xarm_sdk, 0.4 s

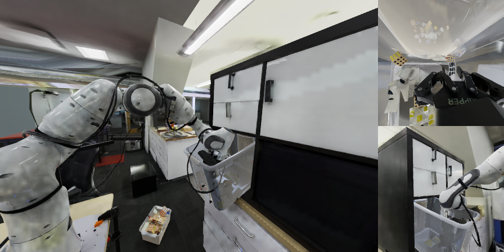R 663 66 87, -17 30 -94, -3 95 31, 43. Camera 228 -465 523, 49 86 -15, 87 -49 1
arm.set_servo_cartesian([663.5, 66.2, 86.9, 161.6, -8.9, -175.3])
arm.set_gripper_position(418)

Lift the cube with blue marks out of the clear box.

arm.set_servo_cartesian([667.7, 66.0, 80.6, 161.6, -8.9, -174.9])
arm.set_gripper_position(422)
